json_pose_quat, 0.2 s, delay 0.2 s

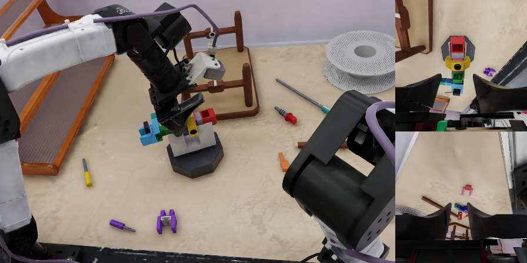R 164 -425 77, 5 -8 -100, -79 60 -9, 41. L 292 18 149, 11 -30 -95, -93 -37 1, 85. Camera -250 -196 701, 65 21 -73, 14 -98 -16
{"right": {"position": [0.164, -0.425, 0.077], "rotation": [0.003, -0.444, 0.895, -0.048], "gripper": 0.041}, "left": {"position": [0.292, 0.018, 0.149], "rotation": [0.094, 0.817, -0.554, 0.132], "gripper": 0.085}}

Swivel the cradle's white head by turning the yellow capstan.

{"right": {"position": [0.148, -0.420, 0.050], "rotation": [0.003, -0.403, 0.915, -0.004], "gripper": 0.040}, "left": {"position": [0.292, 0.018, 0.150], "rotation": [0.094, 0.817, -0.554, 0.133]}}
